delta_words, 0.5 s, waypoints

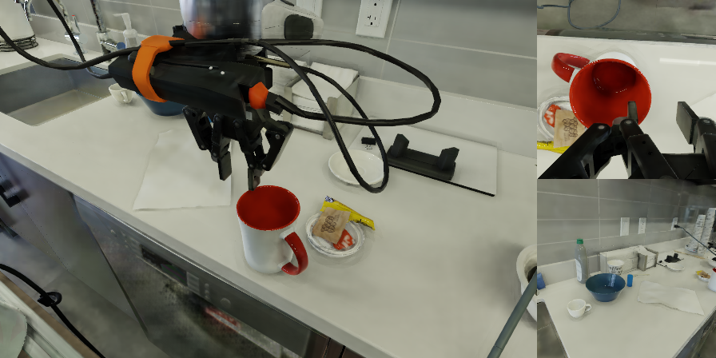R -39 254 319, -1 100 0, -89 -1 46, 42. Camera 399, 0 63 78, 100 0 0

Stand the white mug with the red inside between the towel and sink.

R right 2 down 50 near 2 tipaway 0
